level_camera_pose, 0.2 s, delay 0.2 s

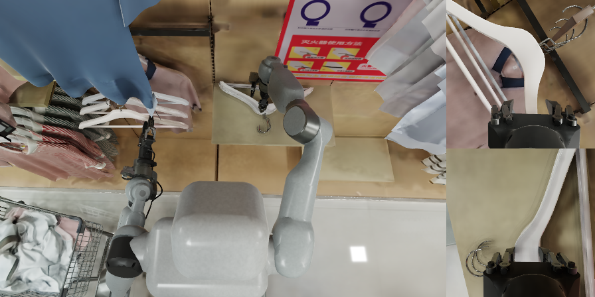R 171 1256 659, 0 100 0, 20 0 98, 45. L -299 1051 505, 0 0 100, 51 -86 0, 65. Camera 1312, -1 94 34, 100 1 0
R543814415500600500520500598045 L425763376500500600551414500065

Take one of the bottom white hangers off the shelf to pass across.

R543814415500600500520500598000 L426762375499500600552414500065
